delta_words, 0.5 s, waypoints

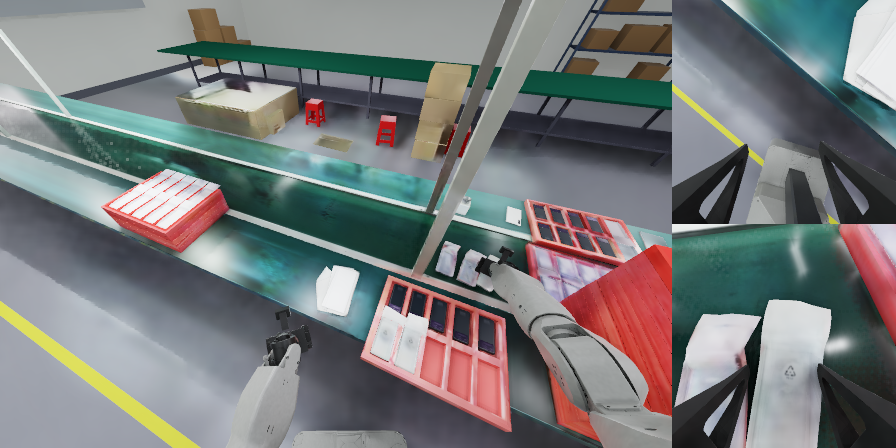R 684 864 541, 38 76 52, 81 0 -59, 80. L -148 801 236, -12 91 39, 95 0 30, 83. Base. Camera 883, 0 72 69, 100 0 0

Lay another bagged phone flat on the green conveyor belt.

R left 5 up 35 near 15 tipaway 2 cw 1 tipright 2 open 1 L close 1 B500500500
